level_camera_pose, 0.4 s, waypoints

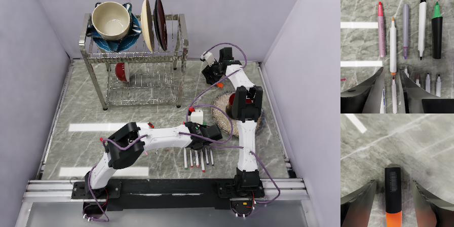R 250 932 781, -38 77 51, 63 -18 76, 59. L 115 889 390, -1 77 64, 100 -1 1, 25. Camera 956, 2 87 50, 100 -2 0
R563733445462577551563482576059 L529722347499577564600499501025

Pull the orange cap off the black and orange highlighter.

R561734446459576551562483576059 L529722347499577564600500502025
